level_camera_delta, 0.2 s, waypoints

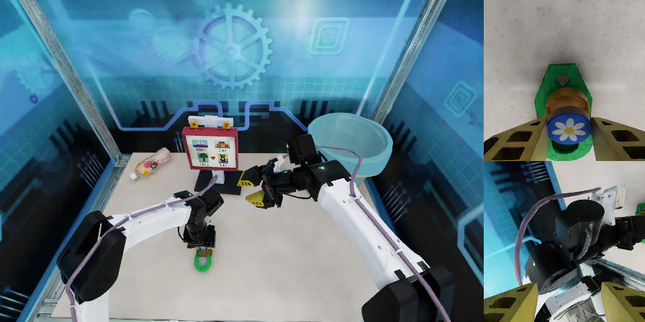R 2 505 374, -87 48 14, 42 85 -32, 46. L -140 764 335, 3 100 -3, 100 -3 0, 32. Camera 807, -1 72 69, 100 1 0

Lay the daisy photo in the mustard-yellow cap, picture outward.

R500500500500500500501 L501504500500500500468
